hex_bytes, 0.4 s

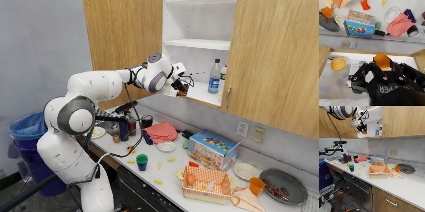R 130 370 1014, 44 68 59, -81 2 59, 48. Camera 938, 0 42 91, 100 0 0

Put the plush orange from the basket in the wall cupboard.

6017FDA248137BE7FEE75
